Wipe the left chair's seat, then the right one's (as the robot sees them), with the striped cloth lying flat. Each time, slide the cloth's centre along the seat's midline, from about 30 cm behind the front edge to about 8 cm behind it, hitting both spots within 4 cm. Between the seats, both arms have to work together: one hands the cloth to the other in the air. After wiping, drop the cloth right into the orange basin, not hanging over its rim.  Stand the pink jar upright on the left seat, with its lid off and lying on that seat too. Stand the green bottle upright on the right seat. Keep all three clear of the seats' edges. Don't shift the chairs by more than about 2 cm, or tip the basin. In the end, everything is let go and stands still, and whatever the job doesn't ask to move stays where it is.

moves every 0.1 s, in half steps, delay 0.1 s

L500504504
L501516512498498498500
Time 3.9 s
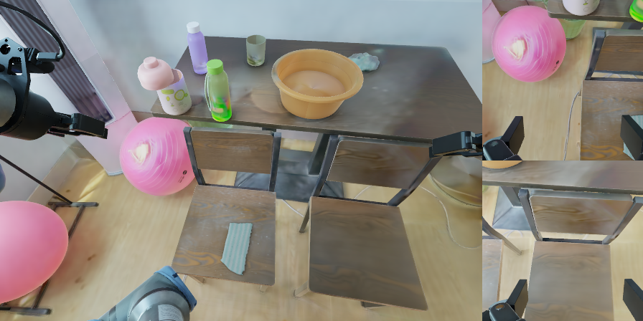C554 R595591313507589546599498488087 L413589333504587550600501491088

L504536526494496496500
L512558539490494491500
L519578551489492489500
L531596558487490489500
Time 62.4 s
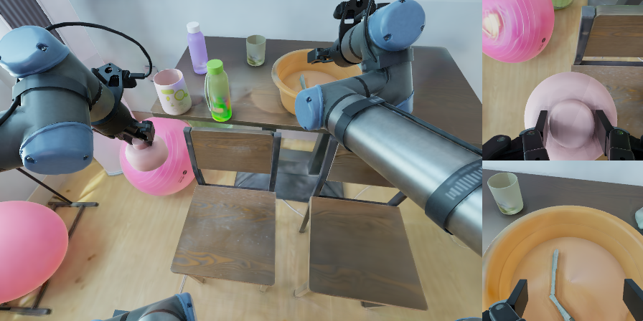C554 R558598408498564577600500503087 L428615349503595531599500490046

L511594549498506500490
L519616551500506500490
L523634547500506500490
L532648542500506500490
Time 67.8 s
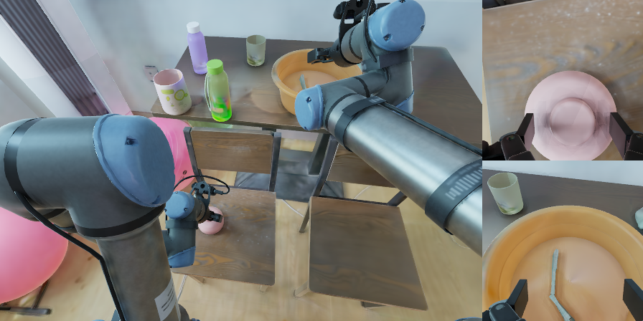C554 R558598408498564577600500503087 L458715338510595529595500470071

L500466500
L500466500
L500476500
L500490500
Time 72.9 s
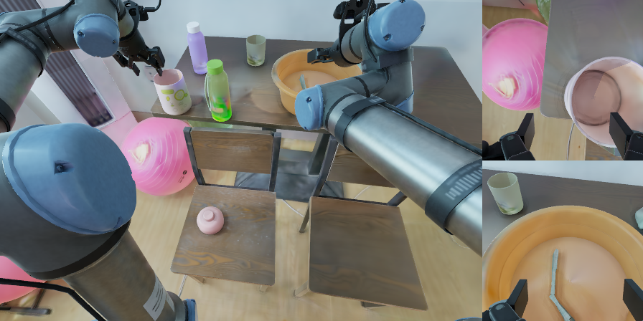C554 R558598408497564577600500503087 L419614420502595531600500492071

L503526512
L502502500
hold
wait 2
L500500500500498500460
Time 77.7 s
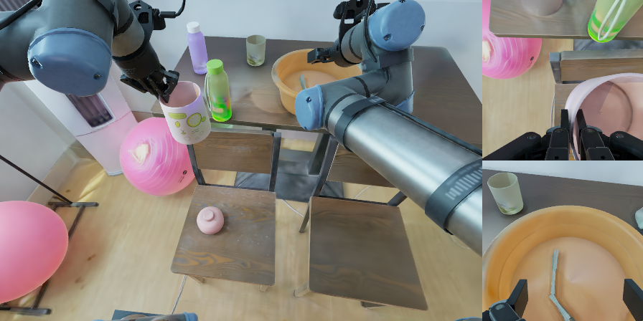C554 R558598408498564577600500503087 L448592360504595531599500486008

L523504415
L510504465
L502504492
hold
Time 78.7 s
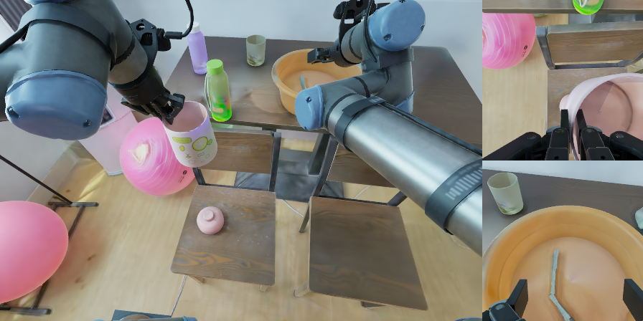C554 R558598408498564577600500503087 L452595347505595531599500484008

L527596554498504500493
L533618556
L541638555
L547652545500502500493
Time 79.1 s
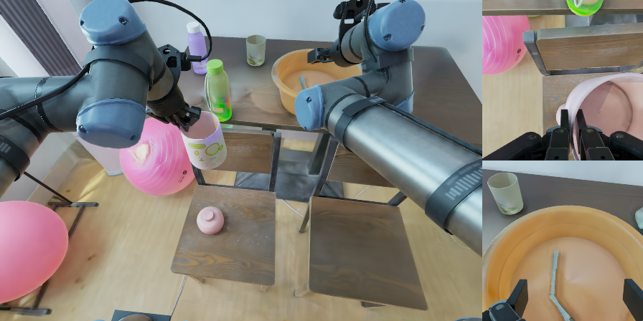C554 R558598408498564577600500503087 L457612356505595530598500482008

L554666535
L555674519500504500493
L556680503
L555678485
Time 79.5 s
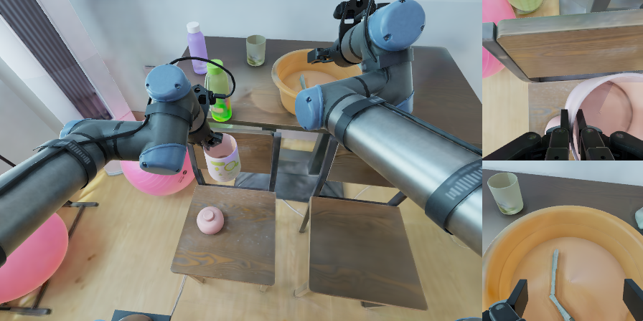C554 R558598408498564577600500503087 L467643362506595530598500481008

L554672469500504500493
L549662453
L544648441
L536634432500502500493
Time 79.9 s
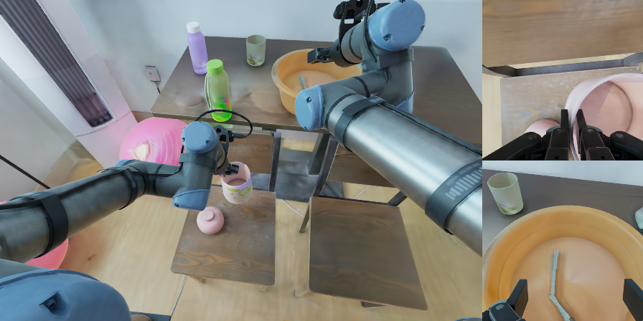C554 R558598408498564577600500503087 L477673356506595530598500479008

L528616430
L522600431
L518580435500502500493
L511562443
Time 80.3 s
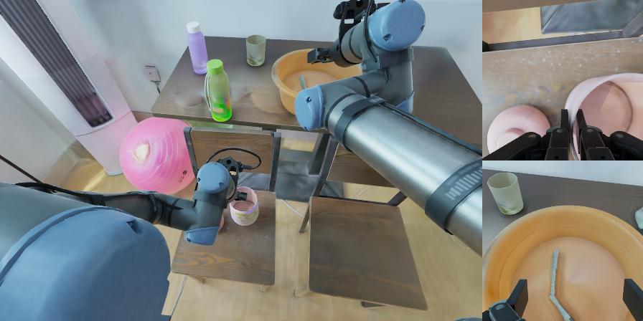C554 R558598408498564577600500503087 L482694343507595530597500478008

L507544456
L504526474
L503512488
hold
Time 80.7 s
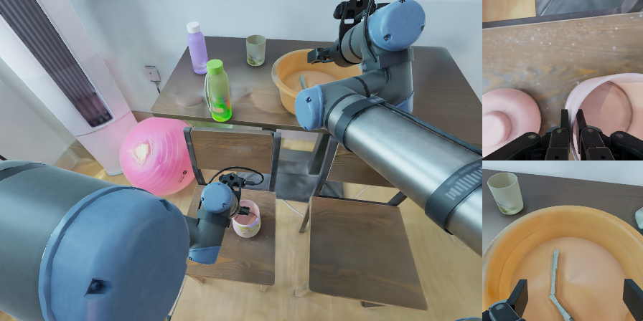C554 R558598408498564577600500503087 L483701336507595530597500477008

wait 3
L500504500
L500504500
L500506500
L500504500
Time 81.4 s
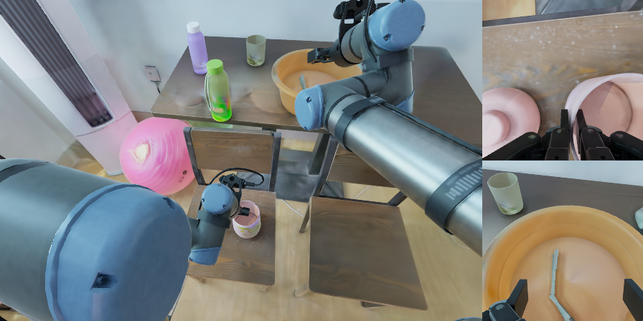C554 R558598408498564577600500503087 L483702336507595530597500477008

L500506500
L500506500
L500506500
L500506500
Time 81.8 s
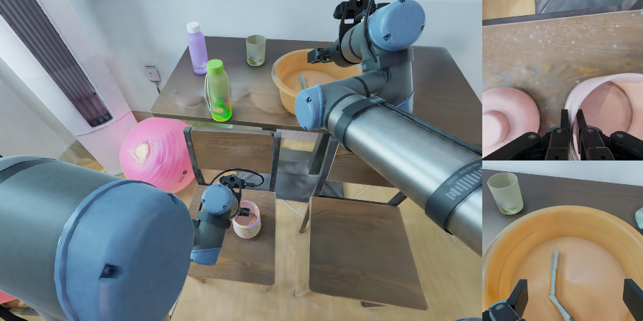C554 R558598408498564577600500503087 L483703336507595530597500477008

L500506500
L500506500
L500504500
hold
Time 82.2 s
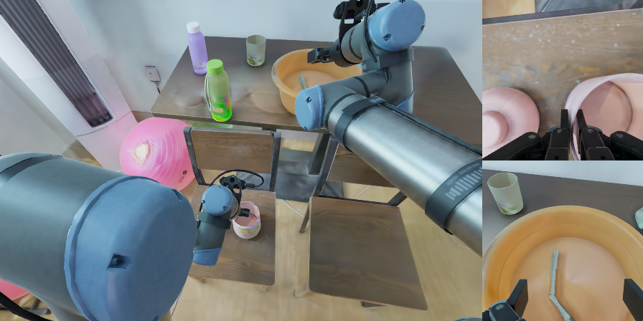C554 R558598408498564577600500503087 L483704336507595530597500477008

hold
hold
hold
L500500500500502500532
L500500500500502500532
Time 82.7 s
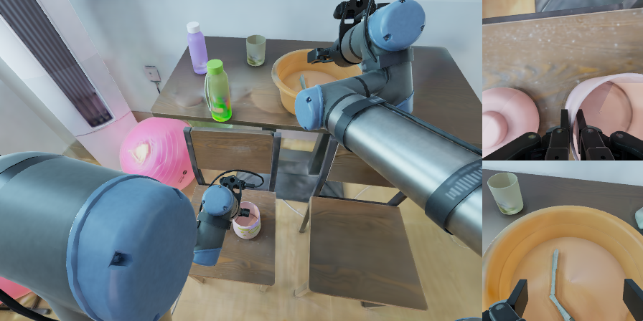C554 R558598408498564577600500503087 L483704336507595530597500477008

L500500500500502500532
L498500500500500500521
L498500500500500500509
hold
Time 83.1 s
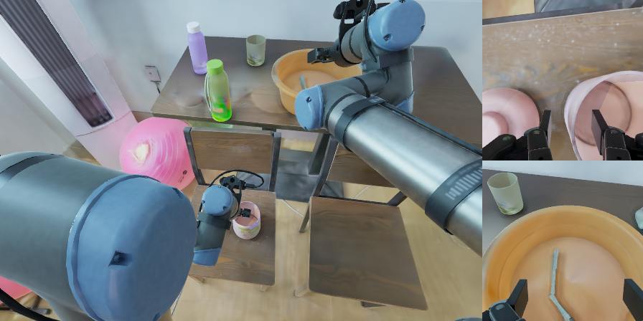C554 R558598408498564577600500503087 L483704336507595530597500476040

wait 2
L502488500
L502456500
L502416494
L501384488
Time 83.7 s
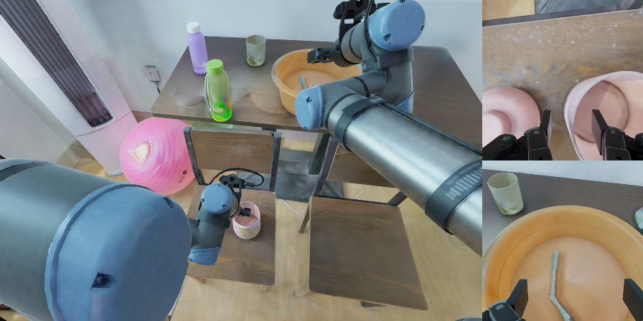C554 R558598408498564577600500503087 L483700336507595530597500476040

L499376478
L495390476
L497424480
L499464490
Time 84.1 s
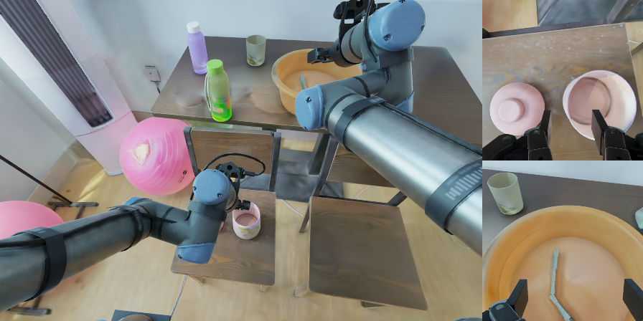C554 R558598408498564577600500503087 L483680332507595530597500476040

L500490496
hold
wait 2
R434488494496490500500
R315468475488470497500
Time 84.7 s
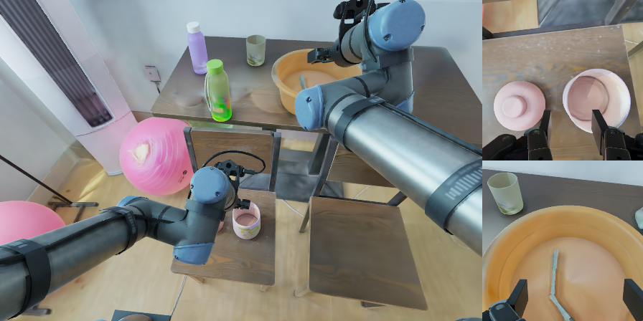C554 R557598408497565576600500504087 L483677331507595530597500476040

R266458460486462497500
R348470469492476498500
R455490489498494498500
hold
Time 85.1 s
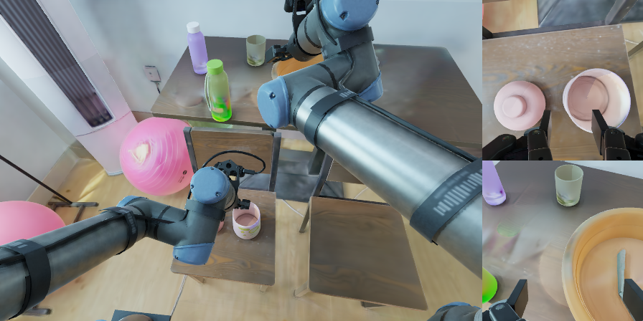C554 R527593403486569571598499520087 L483677331507595530597500476040

hold
hold
R440490498496490500500
R311468485488468497500
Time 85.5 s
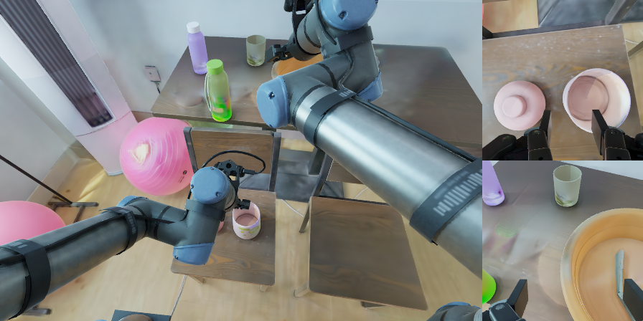C554 R526592403486570571598499520087 L483677331507595530597500476040

R196448456480450497500
R276462460486464497500
R350476461490476497500
R447494483496492498500
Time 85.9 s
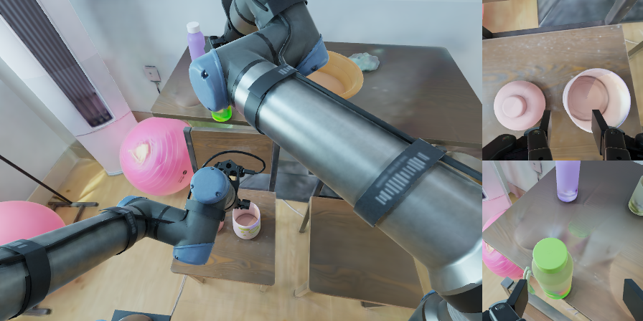C554 R486585397472576559591500542087 L483677331507595530597500476040

R457492485498494498500
R502504500
hold
hold
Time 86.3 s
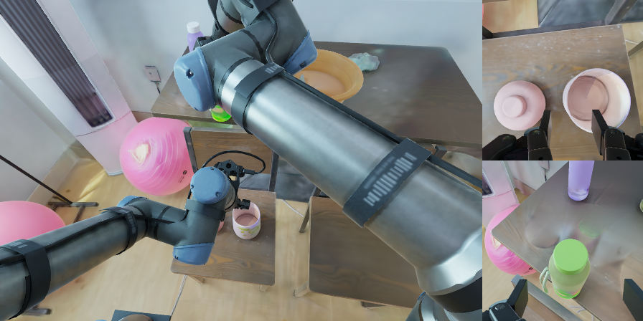C554 R480584395472577558589499545087 L483677331507595530597500476040

hold
R486530525
R461590574
R452618591
R470580560
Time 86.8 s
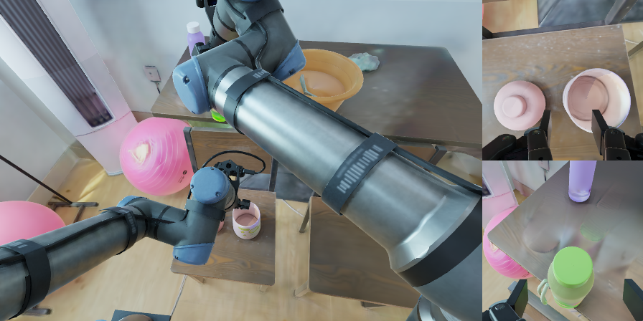C554 R477593402471576558589500545087 L483677331507595530597500476040

R491526517
hold
hold
hold
R500502500498498500460
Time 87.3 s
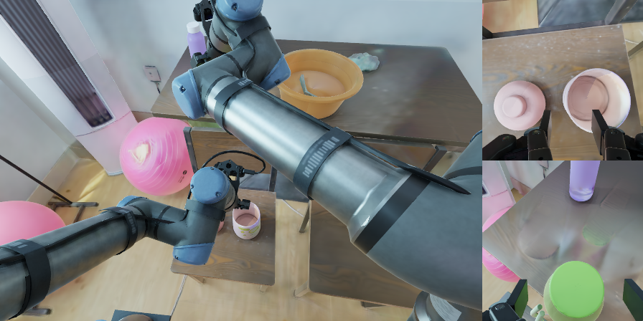C554 R474600407472577558589500545087 L483677331507595530597500476040

R500502500500498500460
R502502500500500500460
R500502500500500500460
R500498500500500500460
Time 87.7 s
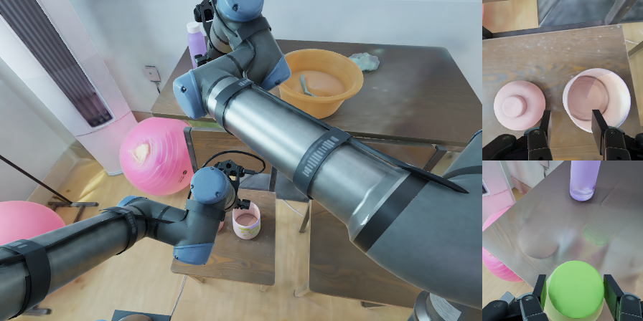C554 R474600407471577558589500545052 L483677331507595530597500476040

R500498500500500500460
R502500500500500500460
R500500500500500500460
R500488500
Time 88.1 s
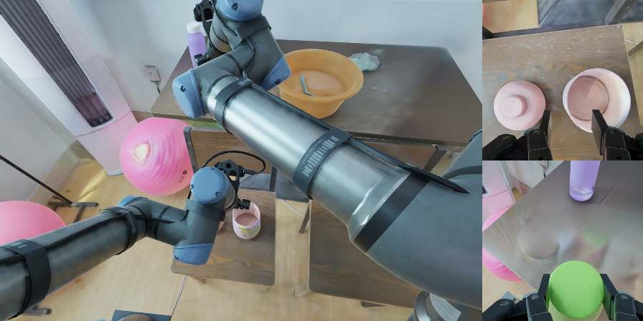C554 R474600407471577557589500545048 L483677331507595530597500476040

R502476500
R500466500
R500464500
R500472500
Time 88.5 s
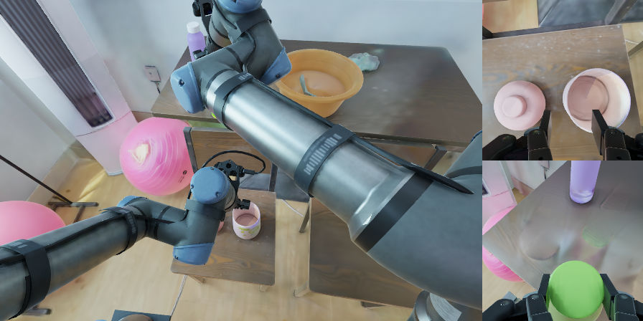C554 R474596407471577557589500545048 L483677331507595530597500476040

R500484500
R500494500
R500496500
hold
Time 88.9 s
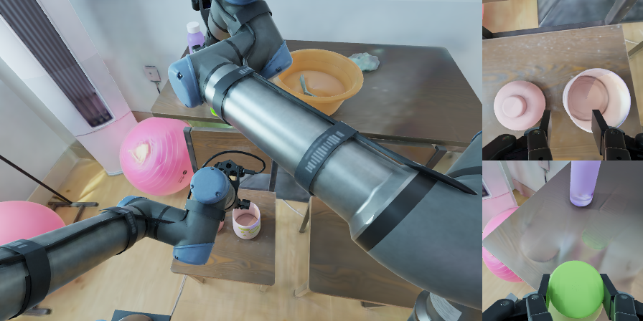C554 R474594407471577557589500545048 L483677331507595530597500476040

hold
R504496492
R516492473500502500490
R531488444500504500490
R547486417500506502490
R565490394500508502490
R580496377498510500490
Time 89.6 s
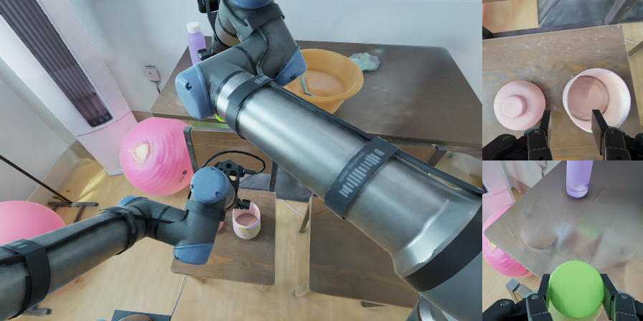C554 R481592396473577558590500543048 L483677331507595530597500476040

R592506363498510500490
R603518356500510500490
R607534356502510500490
R608544362502510500490
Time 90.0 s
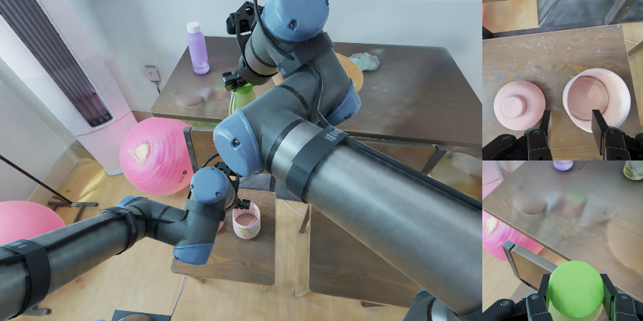C554 R498594371476577559593500537048 L483677331507595530597500476040

R604554374500510500490
R595558390500508500490
R580554411500508500490
R560548433
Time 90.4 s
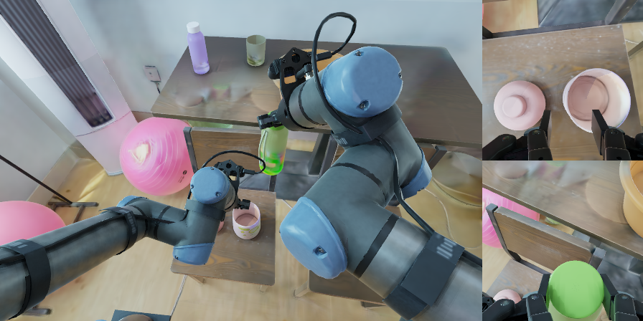C554 R516603349480577561595500531048 L483677331507595530597500476040

R536530460
R515514483
R502504496
hold
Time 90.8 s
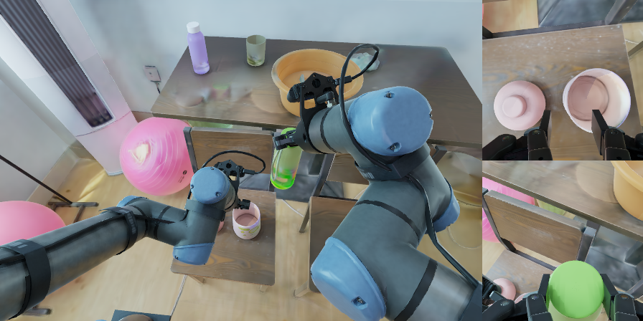C554 R523608342481577561596500530048 L483677331507595530597500476040

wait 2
R504506502
R511522511500502500490
R527544522500504500490
R542570531498506500490
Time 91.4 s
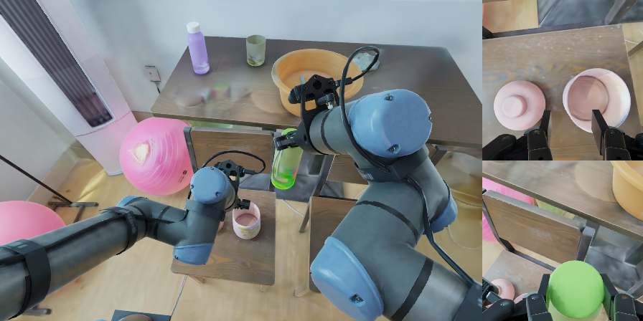C554 R524610343481577561596500529048 L483677331507595530597500476040

R562588536498506500490
R578606537498508498490
R596618532498510498490
R613628523496510500490
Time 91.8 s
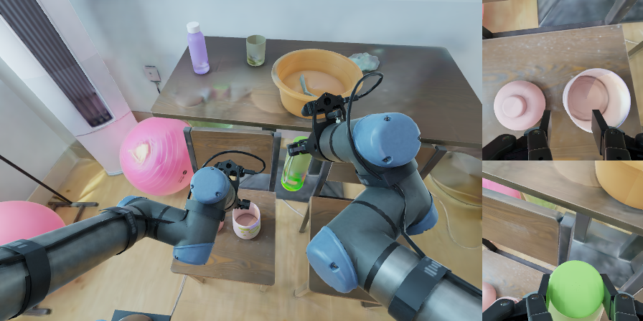C554 R536626349485577562597500525048 L483677331507595530597500476040

R628632510496510500490
R639632494498510500490
R644628475500512500490
R645620457500512500490
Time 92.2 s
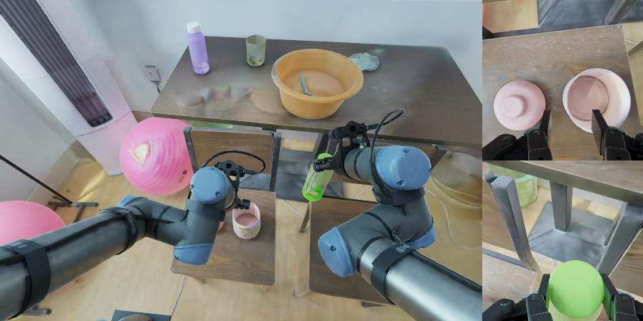C554 R559650351489578561598500518048 L483677331507595530597500476040

R640610440500512500490
R631596426500510500490
R619582417502510500490
R601568412502508500490
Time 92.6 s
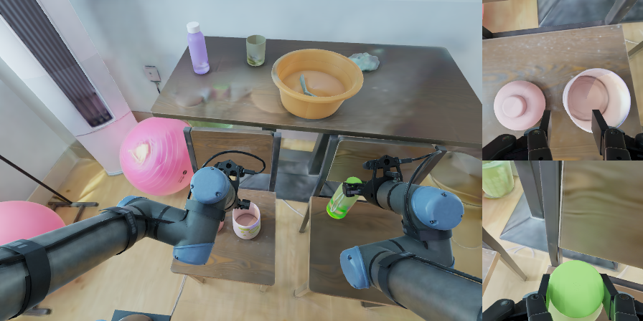C554 R584669339493578563599500511048 L483677331507595530597500476040

R585556413502508500490
R569542420500508500490
R552530431500506500490
R537518448
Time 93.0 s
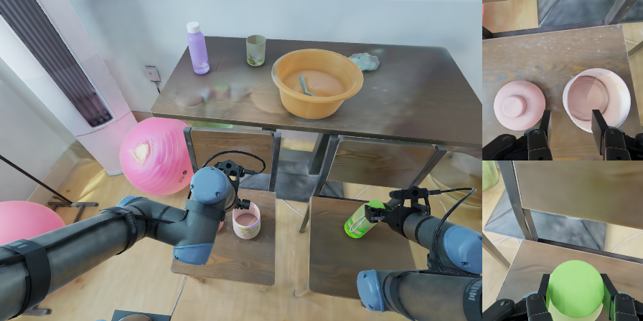C554 R599679324497577564600500506048 L483677331507595530597500476040

R520512467502502500490
R509506487
R500502496
hold
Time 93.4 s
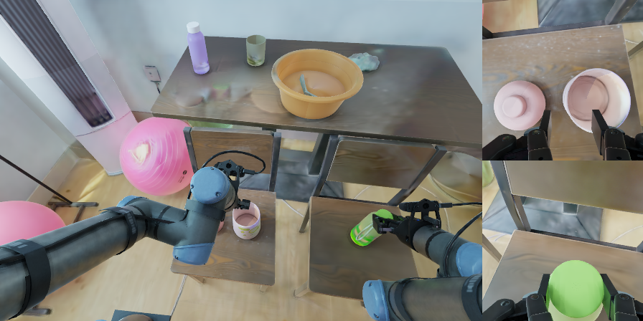C554 R603681319497576564600500504048 L483677331507595530597500476040

hold
hold
R500504500
R500506500
R500506500
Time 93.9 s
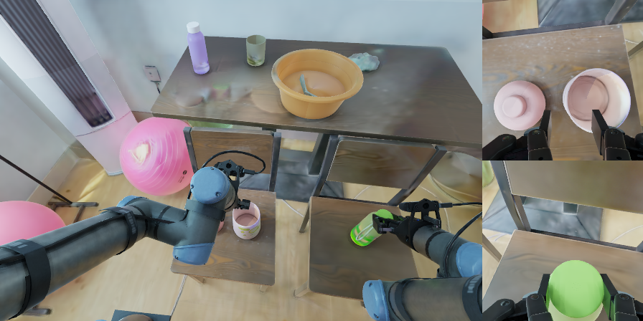C554 R603681319497576564600500504048 L483677331507595530597500476040

R500506500
R500506500
R500506498
R500506498
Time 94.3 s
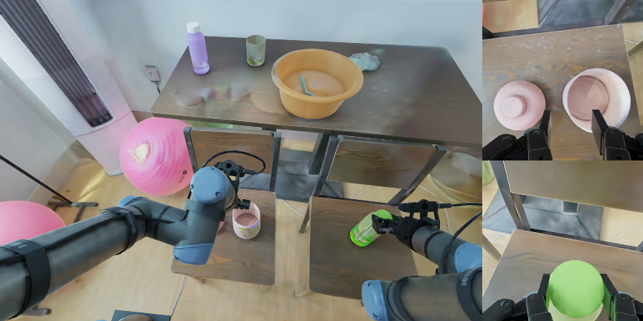C554 R603682319497576564600500504048 L483677331507595530597500476040

R500506498
R500506500
R500506500
R500506500
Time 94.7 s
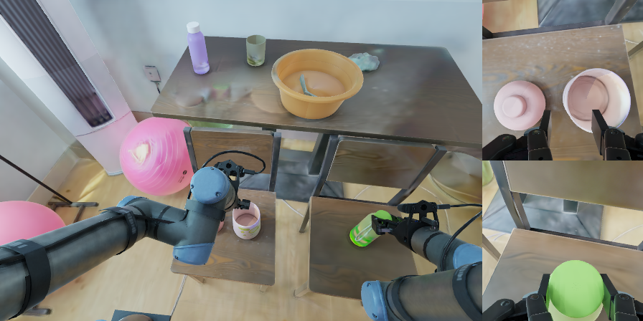C554 R603683319497576564600500504048 L483677331507595530597500476040

hold
hold
hold
hold
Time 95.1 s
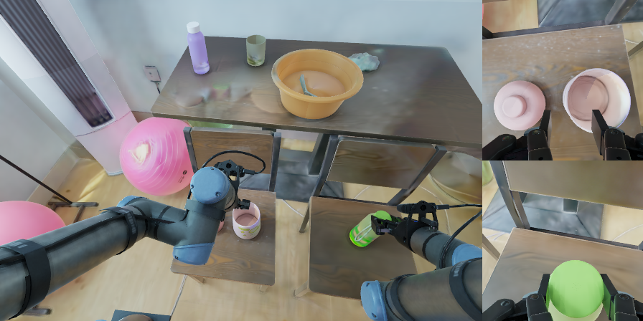C554 R603683319497576564600500504048 L483677331507595530597500476040

hold
R500500500500500500539
R500500500500500500539
R500500500500500500539
R500500500500500500534
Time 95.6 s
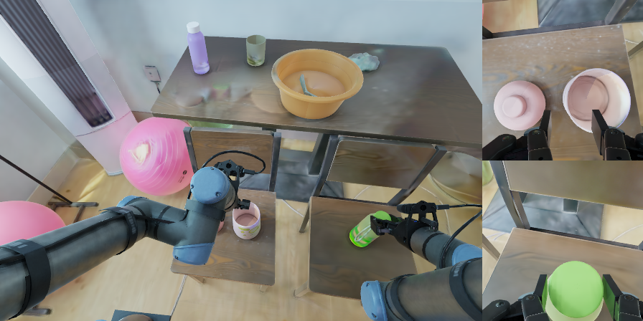C554 R603683319497576564600500504060 L483677331507595530597500476040

R500500500500500500520
R500500500500500500508
hold
hold
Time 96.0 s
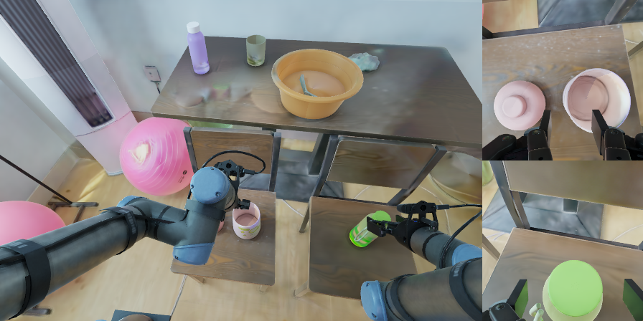C554 R603683319497576564600500504087 L483677331507595530597500476040

R500496500
R500484502
R500468504
R502450506
R500438504
R500428498
